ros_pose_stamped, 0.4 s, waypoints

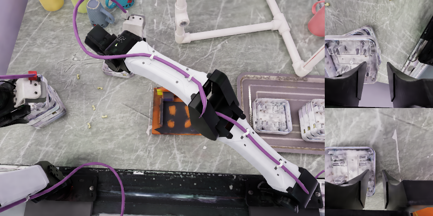R 403 122 30, 66 -11 -74, -15 -99 1, 30. L 188 390 125, 11 -35 -93, -96 -27 -1, 46. Camera -2 7 706, 34 3 -94, 3 -100 -2
right_pose: {position: {x: 0.4031, y: 0.1216, z: 0.0299}, orientation: {x: 0.931, y: -0.069, z: 0.356, w: 0.031}}
right_gripper: {position: 0.0303}
left_pose: {position: {x: 0.1880, y: 0.3899, z: 0.1246}, orientation: {x: 0.783, y: -0.593, z: 0.153, w: 0.110}}
left_gripper: {position: 0.0456}

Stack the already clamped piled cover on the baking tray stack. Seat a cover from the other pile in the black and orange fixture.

right_pose: {position: {x: 0.4025, y: 0.1217, z: 0.0271}, orientation: {x: 0.932, y: -0.069, z: 0.355, w: 0.028}}
right_gripper: {position: 0.0260}
left_pose: {position: {x: 0.1881, y: 0.3895, z: 0.1249}, orientation: {x: 0.781, y: -0.596, z: 0.151, w: 0.109}}
left_gripper: {position: 0.0411}
